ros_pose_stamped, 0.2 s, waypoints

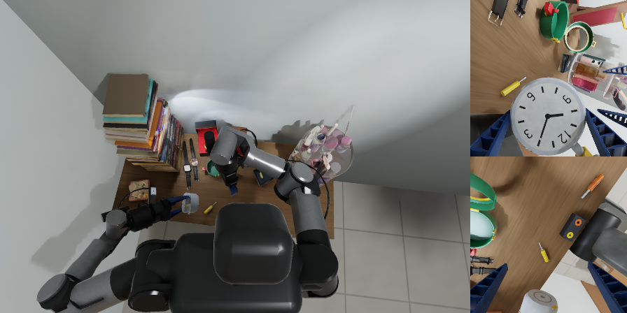R 296 36 203, -25 -1 -97, -86 -45 23, 100. L 221 217 149, 40 -76 -52, 44 -34 83, 86. Camera 70 10 1239, 32 -1 -95, 1 -100 1
right_pose: {position: {x: 0.2965, y: 0.0358, z: 0.2033}, orientation: {x: 0.846, y: -0.518, z: -0.104, w: 0.072}}
right_gripper: {position: 0.1004}
left_pose: {position: {x: 0.2207, y: 0.2175, z: 0.1488}, orientation: {x: 0.816, y: 0.306, z: 0.061, w: 0.487}}
left_gripper: {position: 0.0857}

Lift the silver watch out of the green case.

right_pose: {position: {x: 0.2961, y: 0.0503, z: 0.2148}, orientation: {x: 0.746, y: -0.641, z: -0.151, w: 0.097}}
right_gripper: {position: 0.1008}
left_pose: {position: {x: 0.2012, y: 0.2303, z: 0.1566}, orientation: {x: 0.726, y: 0.426, z: -0.031, w: 0.539}}
left_gripper: {position: 0.0738}
